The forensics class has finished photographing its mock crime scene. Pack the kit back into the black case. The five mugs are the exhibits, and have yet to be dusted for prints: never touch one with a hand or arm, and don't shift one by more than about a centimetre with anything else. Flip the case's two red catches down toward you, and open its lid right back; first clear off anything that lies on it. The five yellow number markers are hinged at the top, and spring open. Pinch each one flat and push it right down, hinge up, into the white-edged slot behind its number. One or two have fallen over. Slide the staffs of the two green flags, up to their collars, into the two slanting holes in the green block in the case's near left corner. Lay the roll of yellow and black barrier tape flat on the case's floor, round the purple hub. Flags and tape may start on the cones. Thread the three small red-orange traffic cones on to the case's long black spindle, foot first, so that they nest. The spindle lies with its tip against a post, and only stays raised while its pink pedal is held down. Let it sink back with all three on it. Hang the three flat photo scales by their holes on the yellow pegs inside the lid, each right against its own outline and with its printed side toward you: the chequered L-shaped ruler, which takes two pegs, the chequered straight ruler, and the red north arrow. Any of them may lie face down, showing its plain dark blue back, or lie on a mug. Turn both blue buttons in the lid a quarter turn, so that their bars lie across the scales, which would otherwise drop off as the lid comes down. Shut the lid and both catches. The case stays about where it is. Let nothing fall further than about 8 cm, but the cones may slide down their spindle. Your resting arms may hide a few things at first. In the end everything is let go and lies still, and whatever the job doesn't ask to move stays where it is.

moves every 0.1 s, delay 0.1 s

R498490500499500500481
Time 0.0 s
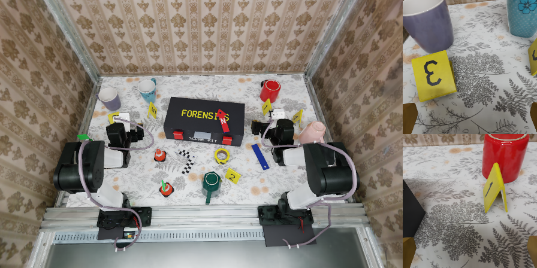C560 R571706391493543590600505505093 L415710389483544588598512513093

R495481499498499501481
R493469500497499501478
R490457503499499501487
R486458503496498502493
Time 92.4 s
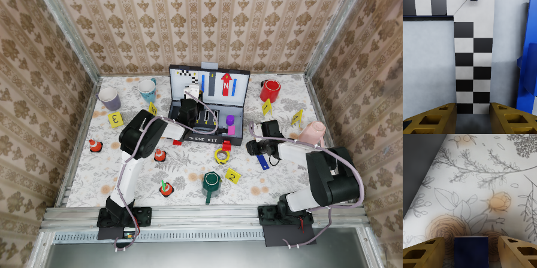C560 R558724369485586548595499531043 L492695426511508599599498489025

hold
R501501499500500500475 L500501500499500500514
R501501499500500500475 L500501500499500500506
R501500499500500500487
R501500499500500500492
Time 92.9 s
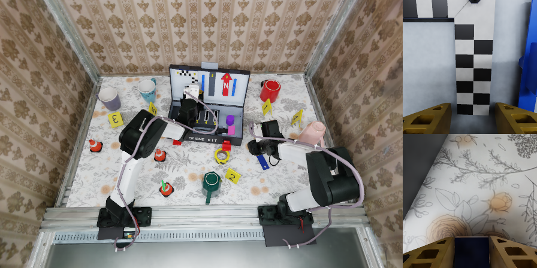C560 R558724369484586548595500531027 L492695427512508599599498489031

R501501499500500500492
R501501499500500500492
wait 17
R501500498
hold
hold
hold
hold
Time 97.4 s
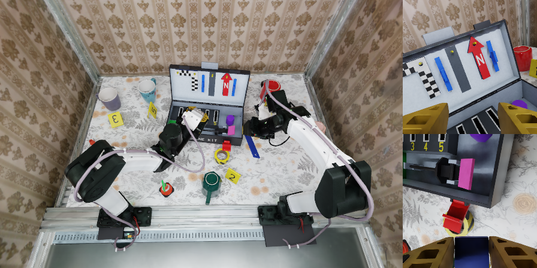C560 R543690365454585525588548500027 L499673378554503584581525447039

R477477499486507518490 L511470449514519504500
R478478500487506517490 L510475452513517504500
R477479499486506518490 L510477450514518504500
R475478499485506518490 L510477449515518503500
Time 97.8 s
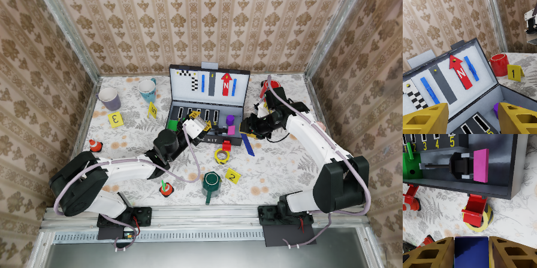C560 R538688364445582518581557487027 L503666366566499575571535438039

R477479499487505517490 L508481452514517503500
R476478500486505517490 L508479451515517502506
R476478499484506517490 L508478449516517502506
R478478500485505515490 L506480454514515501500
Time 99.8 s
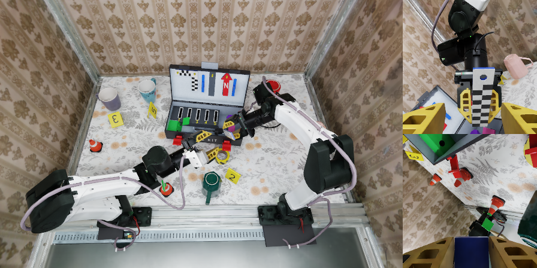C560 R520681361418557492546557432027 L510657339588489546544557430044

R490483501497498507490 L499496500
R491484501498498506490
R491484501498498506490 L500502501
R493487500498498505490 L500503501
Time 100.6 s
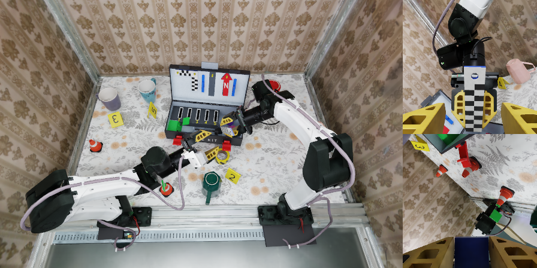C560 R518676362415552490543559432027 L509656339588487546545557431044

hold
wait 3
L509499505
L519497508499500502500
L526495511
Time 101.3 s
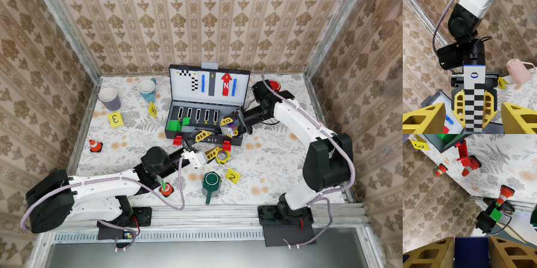C560 R518676361415552490543558432027 L510657339588488546544557431044

L528490512500500501500
L525490509
L517493506
L515495506
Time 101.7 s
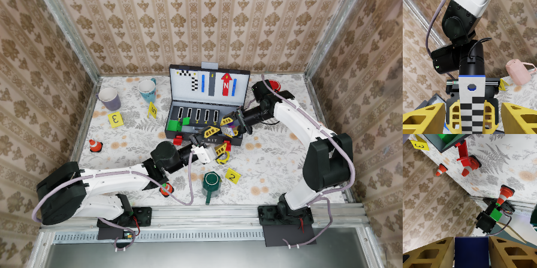C560 R518676361415552490543558432027 L517655342588489545543558430044

L514495507
L516495508
L515494507
L513494506
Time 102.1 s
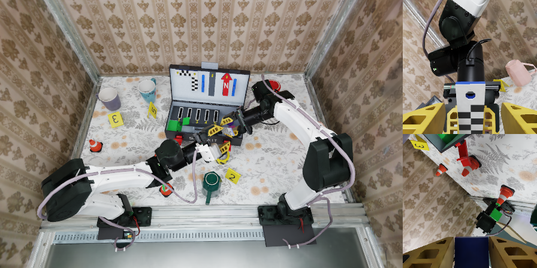C560 R518676361415552490543558432027 L520655343589489545543558430044

L513494506
L514495506
L513495506
L510495504
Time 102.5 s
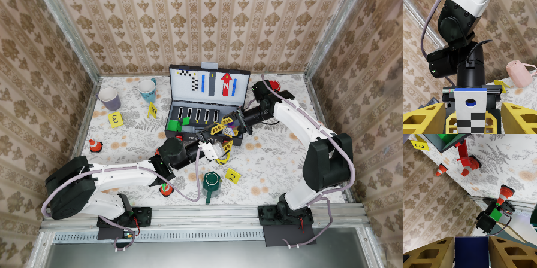C560 R518676361415552490543558432027 L522655344589490545542558430044

L508494503
L507495503
L507495503
L507495503
L506496503
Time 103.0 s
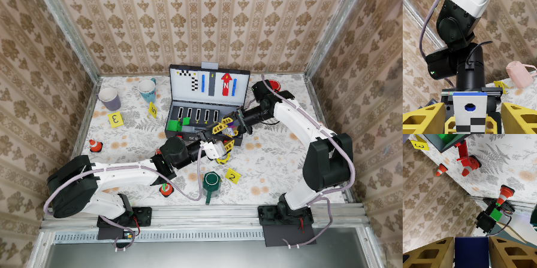C560 R518676361415552490543558431027 L523654344589489545542558430044

L503499503
L501500502
hold
hold
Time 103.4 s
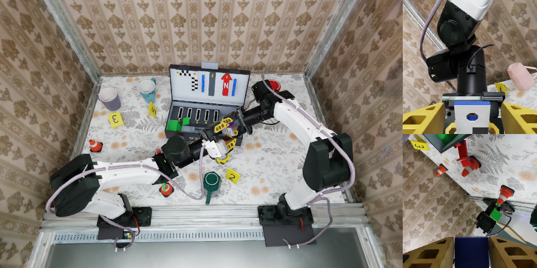C560 R518676362415552490544558432027 L524654345588489546543558431044

hold
hold
hold
L500501500500500501475
L500502500500500501475
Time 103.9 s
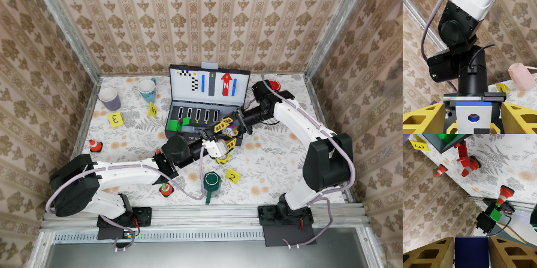C560 R518676362415552490544558432027 L524653345588488546544558431034

L500502500500500501486
L500501501500500501492
L500501500500500501492
L500501500500500501492
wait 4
R500501499500500500514
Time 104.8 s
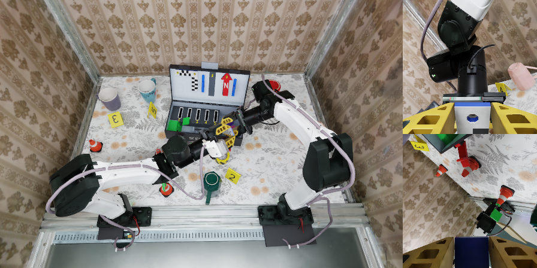C560 R518676362415552490543558431027 L524653345588489546543558431028

R500501499500500500514
R500500499500500500510
L499497500
L499496500
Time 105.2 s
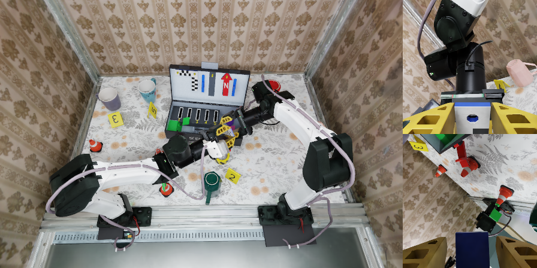C560 R518677361415552490543558431040 L524655345588491546542559431028

L499496500
L499496500
L499496500
R509494501 L499496500
R518488502 L499496499
R525483502501499499500 L499496499
R530478504503498500500 L499496499
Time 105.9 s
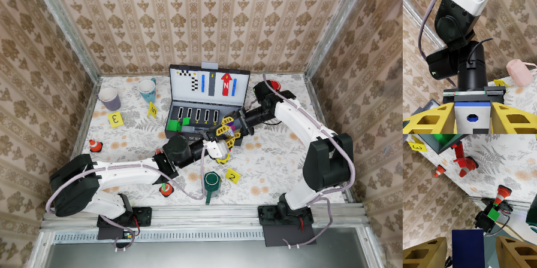C560 R522676362416553491543557431040 L524655345588491546542559431028

R524483497507494498500 L499496500
R518491488510491497500 L499498499
R511498482514488495500 L492500496
R509501482519487493500 L485502492
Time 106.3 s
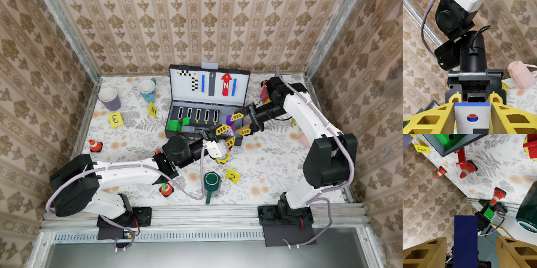C560 R528673362417555491548562438040 L524654345588490546543559431028

R508501480522486492500 L481504496498499500490
R509502477524485492500 L480506500496497500490
R507503477525484492500 L486510516491493500490
R506505478525484492500 L488517531486489501490
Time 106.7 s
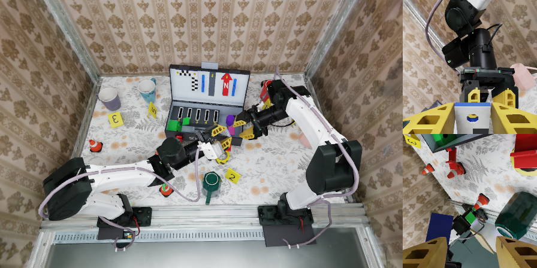C560 R531675356423563492560568457040 L520652344588487546545557431028

R506505482525484492506 L489522543482485501490
R506504485526484492506 L492524549479483501490
R504502492521488494500 L497523539482486502490
R504502493522488494500 L496523540482485501490
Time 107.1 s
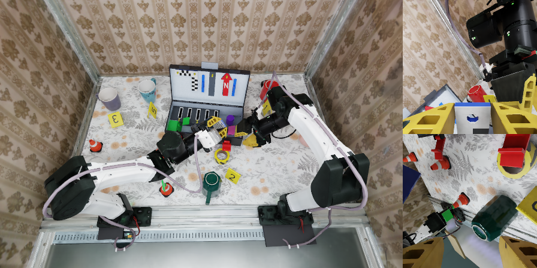C560 R533677350429570494569569479045 L517654356580491559556546431028

R504503493523487494500 L495524543482484501490
R503502494520489495500 L495522539484486501490
R503501494521488495500 L494524542483485501490
R503502494523488495500 L494525543482484500490
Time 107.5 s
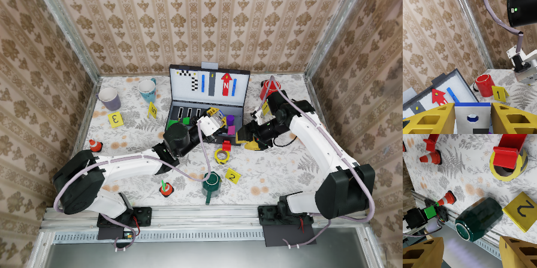C560 R534679346433574497574567496045 L516656366572497569566536434028

R503502495520489495500 L495523537484486501490
R503501494521489495500 L493525540484484501490
R503502496523488494500 L492527542483483500490
R503502496520489495500 L493525538485485500490
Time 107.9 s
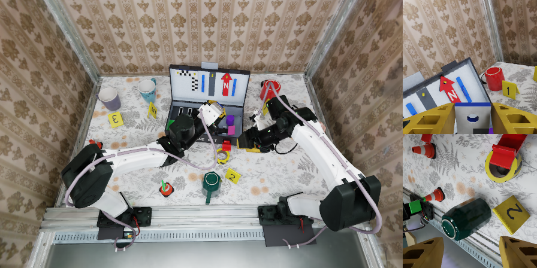C560 R535682342437578501577563513045 L516657377562502578575526440027

R503502497521489495500 L491527540485483500490
R504502497523488495500 L490528542484482499490
R502502498521489495500 L492525537486484500490
R503502497522489495500 L490527540486483500490
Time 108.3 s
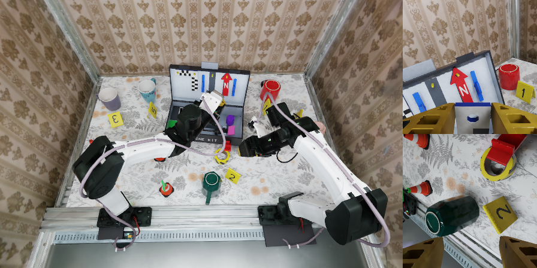C560 R537684338441580506578555530045 L515659389550508586585516449027

R502502498523488494500 L489529541485481499490
R502503499520490495500 L490527536487483500490
R502502500522489495500 L488530538486482500490
R503504500523489495500 L487531541486481499490
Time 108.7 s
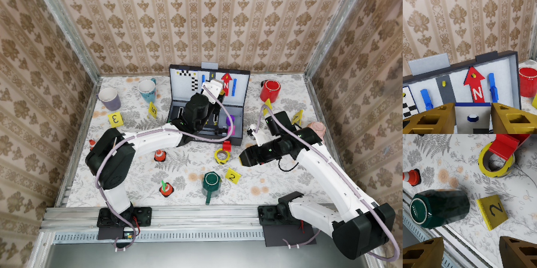C560 R538686334444582511576546545045 L514662399538513592592508461027

R502503501521490495500 L489528536487483500490
R502503500522490495500 L487531538487482500490
R502504502523490495500 L487533538487481500490
R502504502521491496500 L488531534489483500490
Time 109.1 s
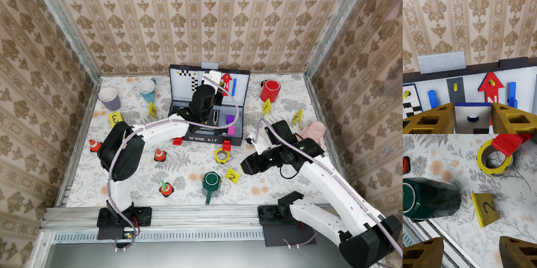C560 R539690330447583517573534560045 L513663411525517595597500475027

R502505502523491496500 L488534531490487502490
R502506503523491496500 L489534526491491504490
R501506503521492497500 L492530523492493505490
R501503505520493498500 L493527517493495505490
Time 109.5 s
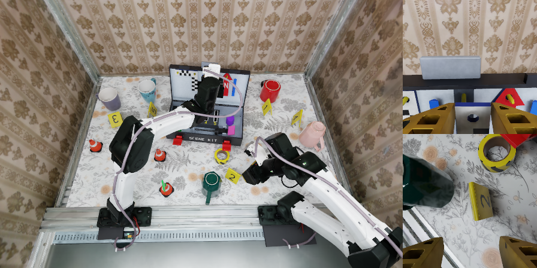C560 R541695326449583523567521571045 L512666420517519597599496483028

R499501508520494499500 L494525511493496505490
R498501507518495499500 L495524508494497505490
R498499508517496500500 L495524508494497505490
R497497509516497501500 L495525508494497505490
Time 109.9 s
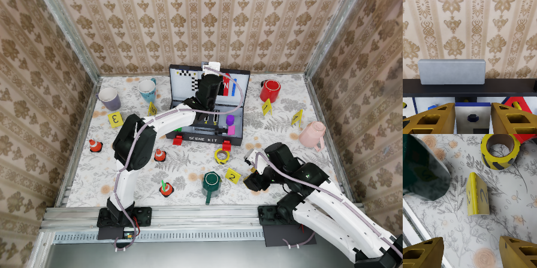C560 R542699324450582529562511577045 L512666422516520597599496484028

R497494511514499502500 L494525508494497505490
R496494510513498502500 L494524506494497505490
R496494510513498502500 L494524505494498505490
R496494509513498502500 L495523505494498505490
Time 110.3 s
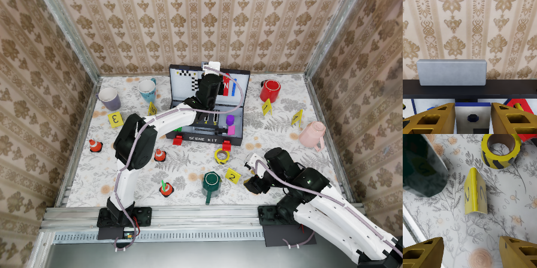C560 R542701323450581532560506579045 L512666422516520597599496485028

R496492509512499503500 L495523505494498505490
R495490511511500503500 L495521504495498505490
R495489512510501504500 L496515502496498504490
R494489512509501504500 L498507500498499502490
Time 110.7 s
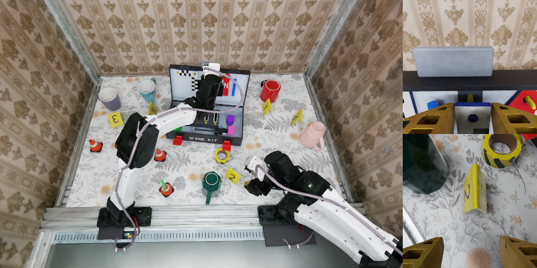C560 R542702322451580534559502581045 L511672423514525596599499486028

R494489512508501504500
R494488511508501504500 L500497500
R495489510507500504500 L500496500
R496491507505500503500 L500497500
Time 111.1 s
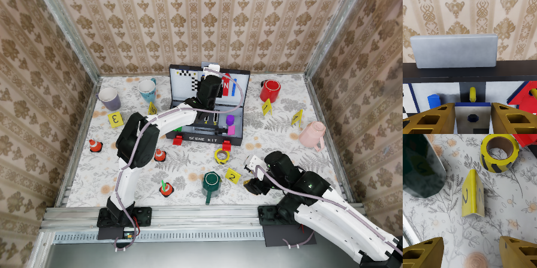C560 R541700324449577537559500581045 L511673423513526596599500486028

R498495505503500502500 L500497500
R499497502 L500498500
L500498500
L500498500
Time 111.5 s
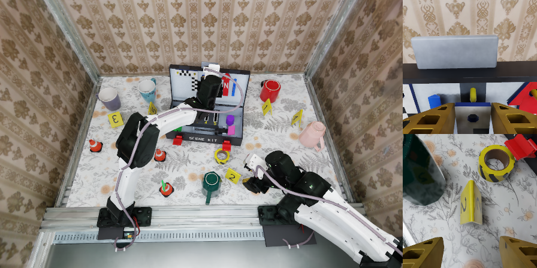C560 R541699325447575539559499581045 L511673423513526596599500487028

L500498500
L500498500
L501499502
L501500505
L502500506
L502502507
L501505505
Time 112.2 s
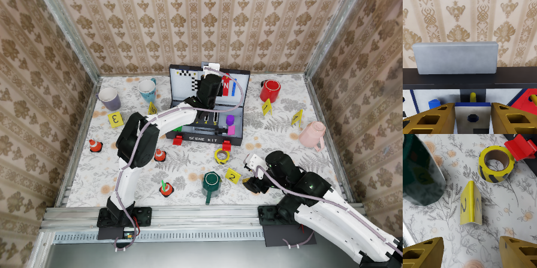C560 R541699325447575539559499581045 L511671425513525596599499487028

L501506503
L502505502
L502505502
L502505502
L502504501
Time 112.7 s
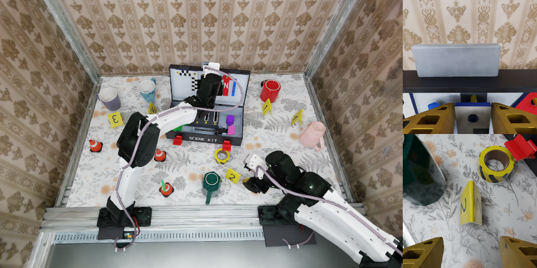C560 R541699325447575539559499581045 L511672425512525596599500487028

L501503501
hold
hold
hold
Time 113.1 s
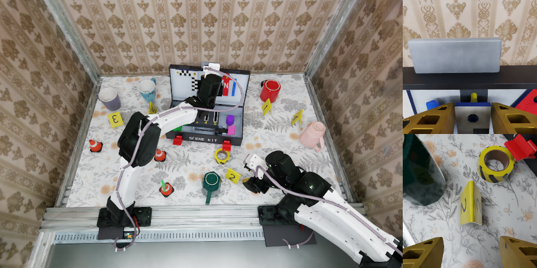C560 R541699325447575539559499581045 L511673425512526596599500487028

L502499500
L502499500
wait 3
L501501501
L501501503
L501501504
L501501504
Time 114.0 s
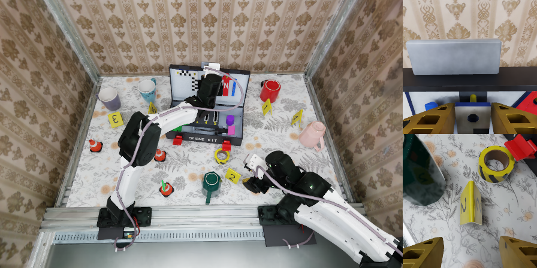C560 R541699325447575539559499581045 L511673426513526596599500487028

L500501504
L500502503
L500501502
hold
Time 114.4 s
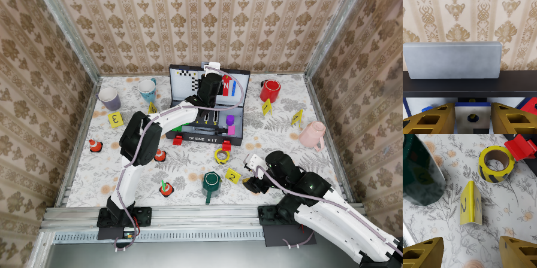C560 R541699325447575539559499581045 L511673427513525596599499487028

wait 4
R495507504
R490514508
R484523513
R481530516499501500500
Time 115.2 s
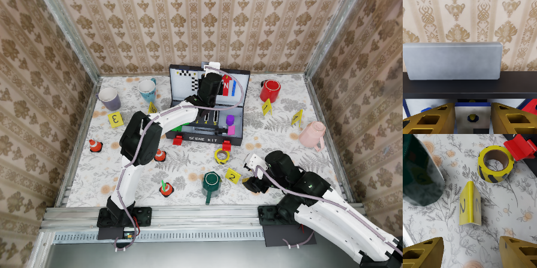C560 R540701326448576539559499581045 L511673427513525596599499487028

R482524514
R482516514502501503500 L500502502498500501490
R482511514504501505500 L500502505497500501490
R483513512503501504500 L500503506496500501490
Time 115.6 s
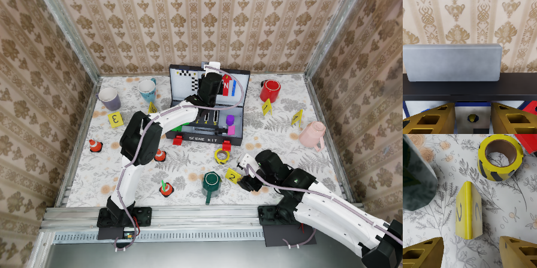C560 R536708329450578538559499581045 L511673428512526596599499487028

R486514509502501503500 L500504504496500501490
R487512508501500503500 L500504502496500501490
R488511507502500503500 L500504502497500500490
R489511506501500503500 L500503502497500500490
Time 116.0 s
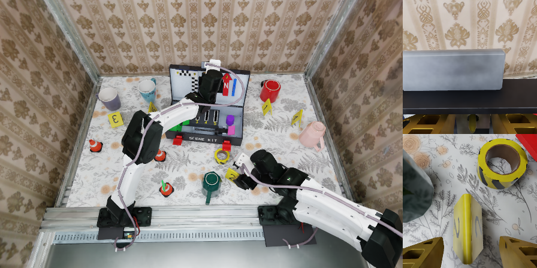C560 R534711332450577539560499580045 L512673430512528595599501487028

R492510504 L500503501
R492510503 L500503502497500500490
R492510503 L501503504497500499490
R493510502 L501503503497500499490
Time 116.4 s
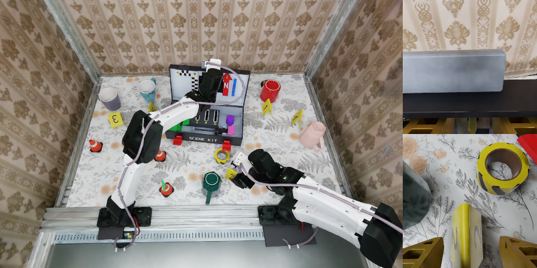C560 R532712333449577539560499580045 L512674430512530594599501487028

R495509500 L500502503
R496507499 L500502502
R496507499 L500502503
R497507498 L500502503
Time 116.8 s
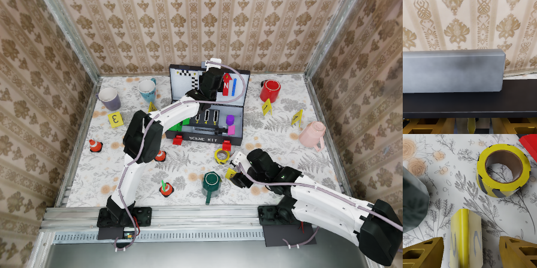C560 R531713334449576539560499580045 L512674430512532594599501487028

R497507498 L500502503
R498506498 L500502502
R498503499 L500502501
hold
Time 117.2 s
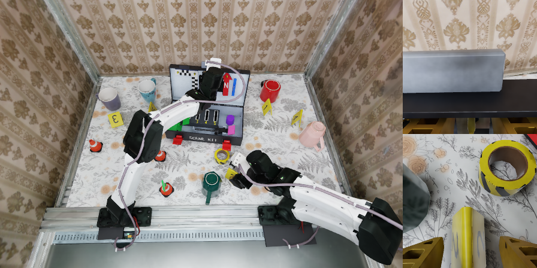C560 R531714333448576539560500580045 L512674431512532594599501487028

hold
hold
hold
hold
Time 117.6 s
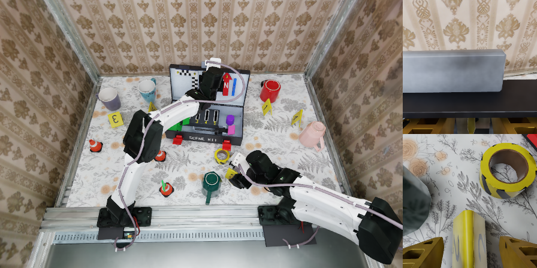C560 R530714333448576539560500580045 L512674431513532594599500487028

R501501500500500499460 L500501501500500500514
R501501500500500499460 L500501500500500500506
R501501500500500500475
R503503498499500498493 L497501501
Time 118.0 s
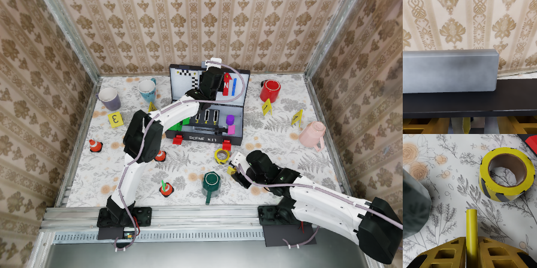C560 R530714334447575540560499580007 L513674431514532594599499485034

R502503498499500499493 L497501500
R502502498499500499493 L498501500
R502502498 L498501500
R502502498 L498501500
R502502498 L498501500
R502502498
R502503498
R502503498
R502503498
R502502498
R502502498
R502503498
R502503498
R502503498
R502502498
R502502498
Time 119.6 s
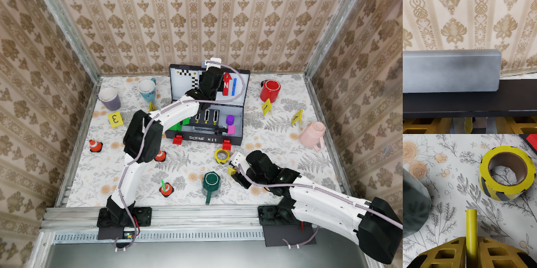C560 R530714334447575540560499580007 L513674431514532594599499486033

R502503498
R501502499
R501502499
hold
L497498489
L496495477
L494492465
L494482456
R501489499 L491470459500501498500
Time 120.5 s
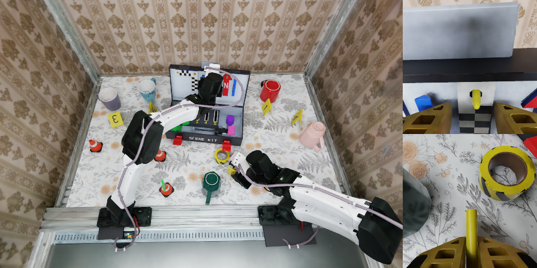C560 R530714334447575540560499580007 L509679426509534594599503489033

R501477499 L487471462499501498500
R500468500 L481476468497501499500
R497459504500501500493 L473480472496500500500
R490456510504501504493 L475480477496500499500
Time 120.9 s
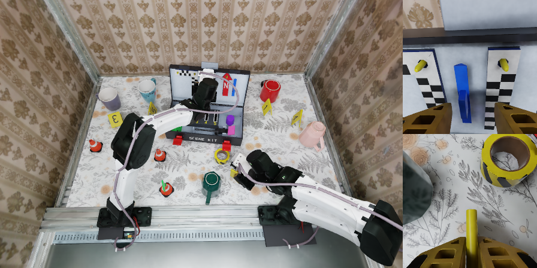C560 R534713330453582534560501580007 L502680419506538592600505492033

R483453519506504506493 L470482480495499499500
R480456524506506507493 L464485481494498499500
R477455529506508507493 L460488479493498500500
R477459529507507508493 L471486480494500499500
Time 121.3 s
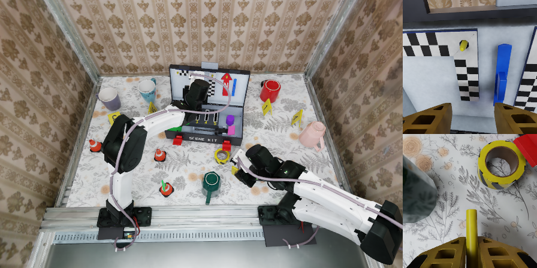C560 R532705332456583535563501578007 L489682417498543590600507498033

R475458532507508508493 L473486480494500498500
R472455535507510508493 L473489479493501498500
R468449541508512509493 L467493477491501498500
R470452537508511509493 L475491479492502498500
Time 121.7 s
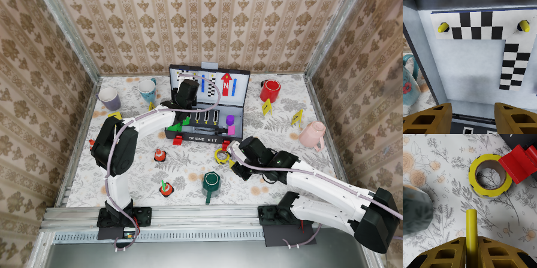C560 R529700338462585536569500573007 L477684415491548587599510504033

R471458539508513509493 L476491480492502497524
R470462541507514508493 L477493478492502496524
R467462546507516508493 L470497477490501496513
R470463542508514509493 L477494479492502496500
